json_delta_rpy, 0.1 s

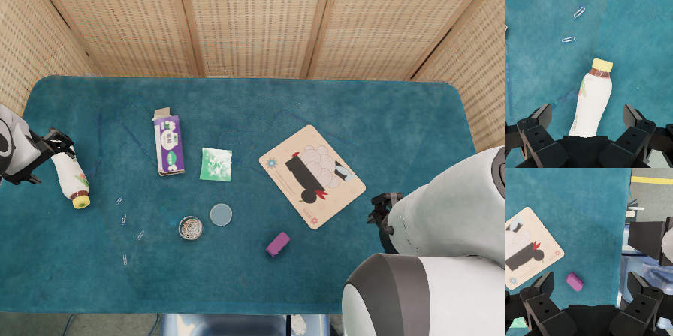R 325 -238 309, -1 -1 -100, -100 -6 2, 85. L 516 452 158, -1 1 -100, -71 70 1, 85. Camera 259 -34 842, 36 2 -93, 2 -100 -1

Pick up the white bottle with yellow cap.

{"left": {"position": {"x": 4.1, "y": 4.9, "z": -3.8}, "rotation": {"roll": 0.0, "pitch": 0.2, "yaw": -1.1}}}
